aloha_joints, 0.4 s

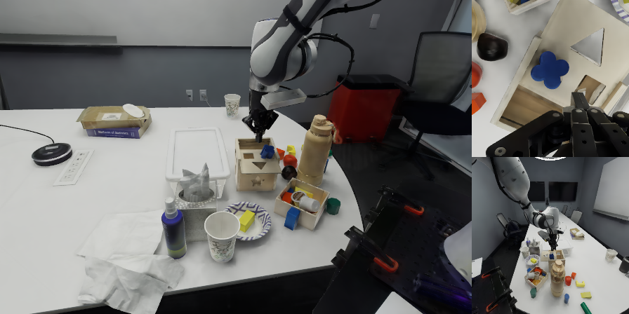R joints -7 32 2 -117 -1 148 9, 592 -50 197, -1 1 -100, 25 97 0, 0. Camera 160 535 605, 56 -62 -56, -72 -69 4
[-0.114, 0.557, 0.028, -2.038, -0.018, 2.589, 0.157, 0.00]

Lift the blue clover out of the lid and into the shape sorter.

[-0.169, 0.498, 0.057, -2.135, -0.059, 2.637, -0.032, 0.00]
